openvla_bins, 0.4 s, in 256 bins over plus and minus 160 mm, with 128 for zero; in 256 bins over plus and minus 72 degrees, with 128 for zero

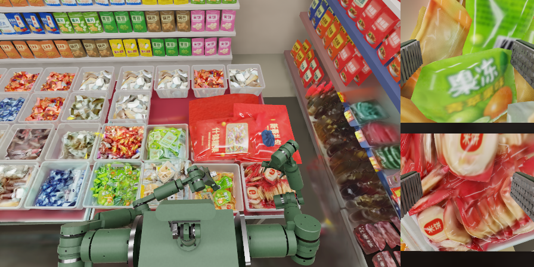R 408 228 1270, 2 51 86, 92 33 -22, 82. L 92 298 1404, 38 35 86, 43 75 -50, 82. Camera 1403, 0 -55 -83

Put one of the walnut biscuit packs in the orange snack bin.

128 128 128 128 128 128 255 116 108 90 128 128 128 255
